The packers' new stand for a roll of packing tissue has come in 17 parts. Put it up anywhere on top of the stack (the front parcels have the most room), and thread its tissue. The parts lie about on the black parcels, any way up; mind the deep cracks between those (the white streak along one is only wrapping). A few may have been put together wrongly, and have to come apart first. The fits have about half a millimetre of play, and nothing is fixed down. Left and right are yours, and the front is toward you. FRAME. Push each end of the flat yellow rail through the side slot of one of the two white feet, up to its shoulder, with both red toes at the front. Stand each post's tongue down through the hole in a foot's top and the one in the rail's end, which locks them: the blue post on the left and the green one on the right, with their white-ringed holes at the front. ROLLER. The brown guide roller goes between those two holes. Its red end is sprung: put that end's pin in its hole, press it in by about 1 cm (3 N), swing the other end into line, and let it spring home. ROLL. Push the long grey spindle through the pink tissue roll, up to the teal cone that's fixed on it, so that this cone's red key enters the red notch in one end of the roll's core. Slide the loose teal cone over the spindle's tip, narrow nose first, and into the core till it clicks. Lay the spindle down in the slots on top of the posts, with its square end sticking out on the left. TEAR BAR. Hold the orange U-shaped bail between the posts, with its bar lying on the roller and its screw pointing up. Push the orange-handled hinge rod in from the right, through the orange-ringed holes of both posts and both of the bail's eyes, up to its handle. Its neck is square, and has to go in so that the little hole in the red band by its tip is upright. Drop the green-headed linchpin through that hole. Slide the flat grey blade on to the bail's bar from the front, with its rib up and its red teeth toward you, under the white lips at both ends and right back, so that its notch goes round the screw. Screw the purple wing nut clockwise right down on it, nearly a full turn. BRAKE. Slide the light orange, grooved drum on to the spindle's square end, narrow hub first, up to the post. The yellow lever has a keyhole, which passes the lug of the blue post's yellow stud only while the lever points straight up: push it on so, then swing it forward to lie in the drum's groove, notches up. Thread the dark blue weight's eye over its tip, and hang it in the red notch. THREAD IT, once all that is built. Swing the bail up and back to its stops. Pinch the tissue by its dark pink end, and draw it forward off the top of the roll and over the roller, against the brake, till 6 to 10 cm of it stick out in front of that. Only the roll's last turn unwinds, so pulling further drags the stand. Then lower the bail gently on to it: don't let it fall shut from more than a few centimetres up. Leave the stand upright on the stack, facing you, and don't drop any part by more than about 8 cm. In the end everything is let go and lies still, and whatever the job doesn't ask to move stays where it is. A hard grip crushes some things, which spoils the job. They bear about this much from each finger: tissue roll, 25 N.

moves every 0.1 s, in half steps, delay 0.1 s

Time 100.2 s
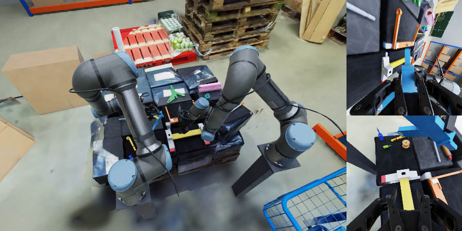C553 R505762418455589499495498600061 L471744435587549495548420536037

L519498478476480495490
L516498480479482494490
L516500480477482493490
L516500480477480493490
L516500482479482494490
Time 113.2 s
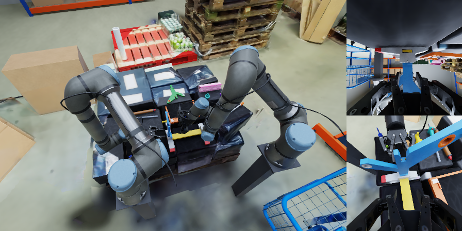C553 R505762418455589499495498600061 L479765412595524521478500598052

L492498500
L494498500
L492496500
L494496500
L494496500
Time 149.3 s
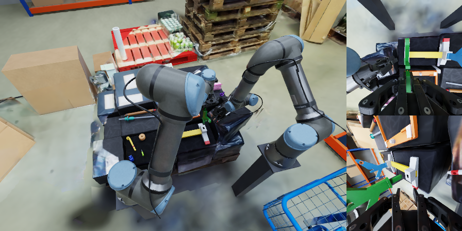C553 R568759434434554448563578500042 L549725435507600506403508478013

R507508496 L507506498
R505508497498496501500 L505506495497502503490
R505508495 L505506497
R505508497498496501500 L505506497497500503490
R505506497 L505504497
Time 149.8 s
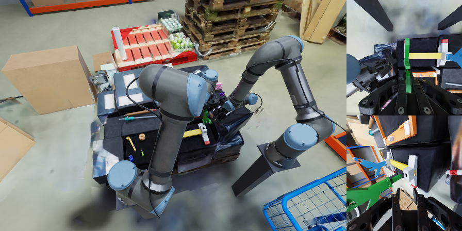C553 R570761433435552445562578500042 L550726434505600503402505478013

R505506497498496499500 L504504499497500503490
R503506497 L504504499
R505506497498498499500 L504504499499502504490
R503504497 L503502497
R503504497498498501500 L502502499499502504490
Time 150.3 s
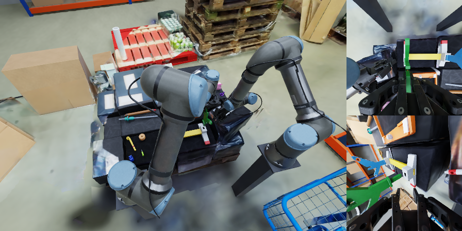C553 R570761432436552443562578500042 L551727434503600502402503479013

R503504497 L502504499
R505506497496496499500 L504504499
R504506499 L504504499498500501490
R504506499 L504504499
R503506497499498502500 L502504499
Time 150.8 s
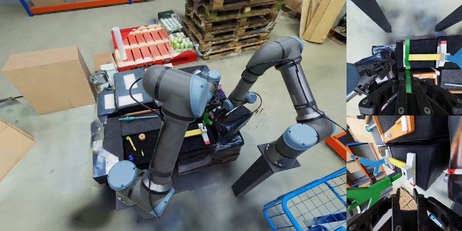C553 R571762432437551441563578500042 L551728433501600500402501479013

R503506497 L503502497499502502490
R502504499
hold
hold
hold
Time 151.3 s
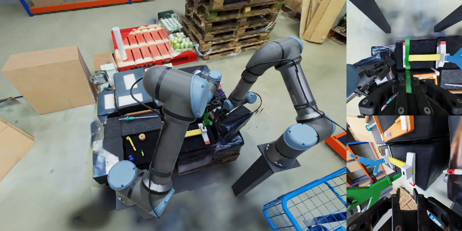C553 R572763432437550441562579500042 L552729433500600499402500480013

hold
L502502501
L502504501
L502506501
L500506500
L500506500
L500506500
L500506500498498499490
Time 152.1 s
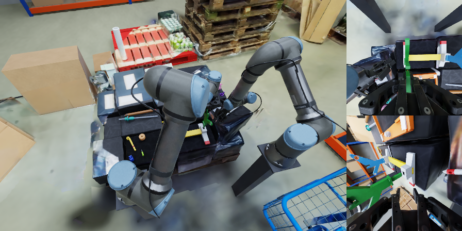C553 R572763432437550441562579500042 L552730433500600500402500480013

L500506500
L500506500
L498506499
L498506499
L498504499
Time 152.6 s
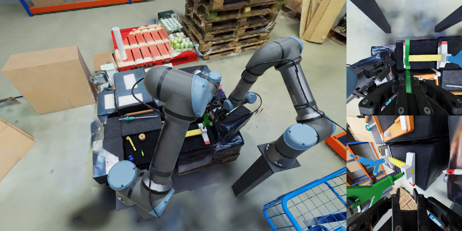C553 R572763432437550441562579500042 L552731433500600499402500479013

L498504499
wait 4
L500504500
L500508500
L500510500
L500510500
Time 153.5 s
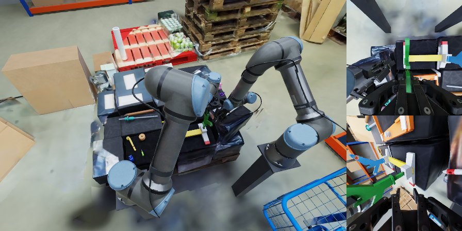C553 R572763432437550441562579500042 L552732433500600499402500479013

L500510500
L500510500
L500516500
L500520500
L500514500
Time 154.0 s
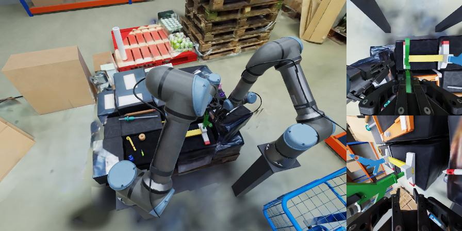C553 R572763432437550441562579500042 L552735433500600499402500479013

L500512500
L500514500
L500514500
L500514500
L500512500
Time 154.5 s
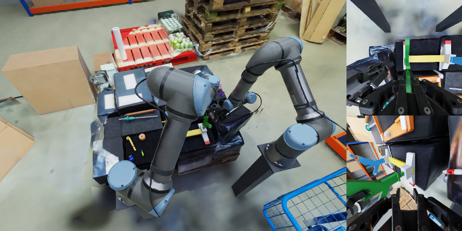C553 R572763432437550441562579500042 L552738433500600499402500479013

L500514500
L500508500
L500508500
L500508500
L500510500
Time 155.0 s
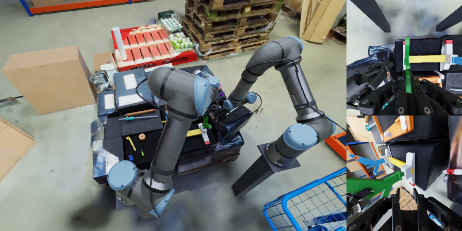C553 R572763432437550441562579500042 L552741433500600499402500479013

L500510500
L500508500
L500506500
L500504500
L500504500
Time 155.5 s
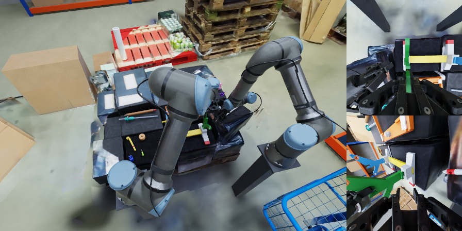C553 R572763432437550441562579500042 L552742433500600499402500479013

L498506499
L498506499
L500506500
L500506500
L500506500
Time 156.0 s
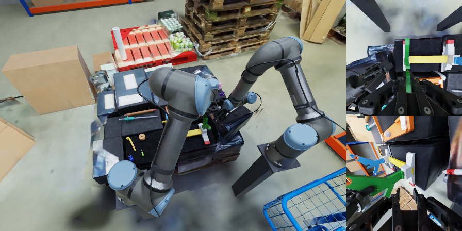C553 R572763432437550441562579500042 L552744433500600499402500479013

L500504500
hold
L500504500
hold
L500504500
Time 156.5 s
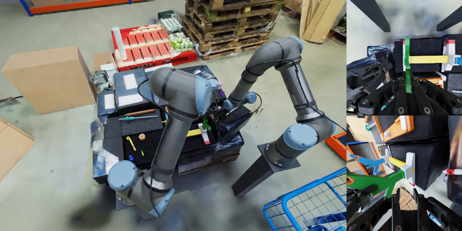C553 R572763432437550441562579500042 L552745433500600499402500479013

L500502500
hold
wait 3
L500502500501500498515
L500502500501500498515
L500500500500500500515
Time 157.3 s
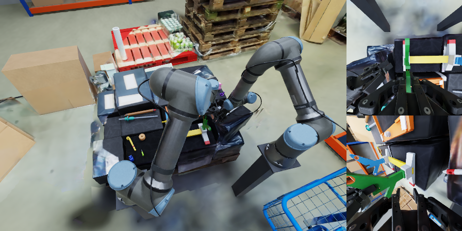C553 R572763432437550441562579500042 L552745433501600499402501479017

L500498500500500500506
hold
hold
hold
hold
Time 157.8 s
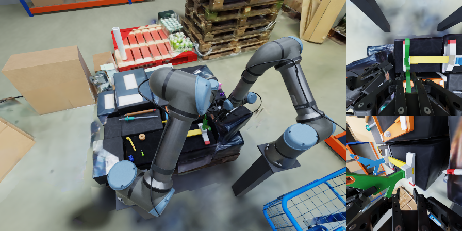C553 R572763432437550441562579500042 L552745433501600499402501479028

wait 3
L499488502
L499476502
L500478500
L500478500
L500474500
L500466500
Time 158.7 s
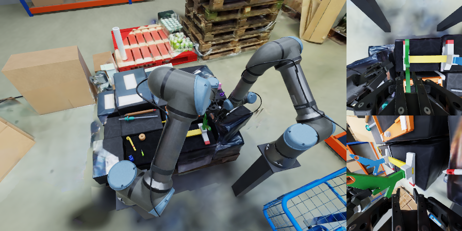C553 R572763432437550441562579500042 L552741433501600499402501479028

L501472502
L501472502
L501470502
L500466500
L500472500
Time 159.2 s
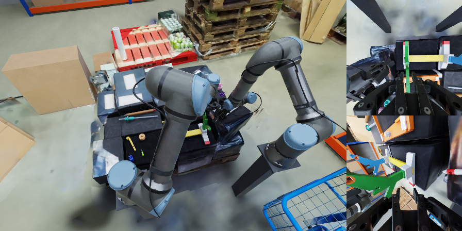C553 R572763432437550441562579500042 L552734433501600499402501479028

L500484500
L499494502
hold
hold
hold
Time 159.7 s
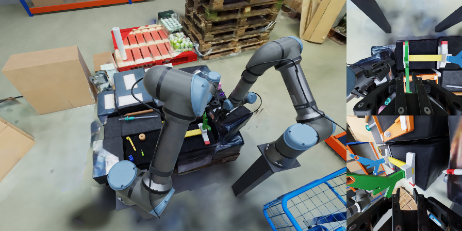C553 R572763432437550441562579500042 L552731433501600499402501479028

hold
L475494507498494499500
L410476524495478496500
L325456537490456491500
L265442535488442484500
L256442516488436482500
L291450496492444483500
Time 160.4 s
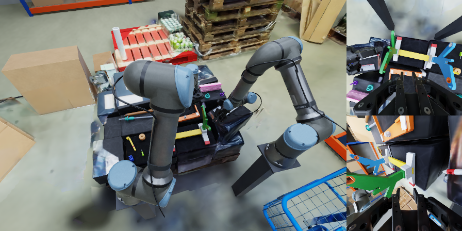C553 R572763432437550441562579500042 L520723439509599494412505453028

L363468490495460490500
L438486493497482495500
L486498498
hold
hold
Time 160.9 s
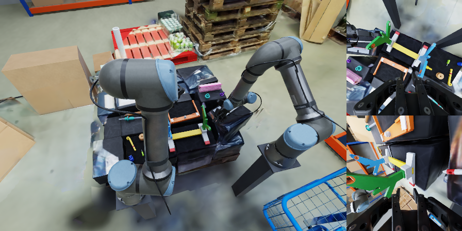C553 R572763432437550441562579500042 L497718438516598494425509434028

hold
L486508506500496500500
L450526529497486497500
L396552558493470494500
L340578581488454490500
L290600586487442488500
L251618577485434485500
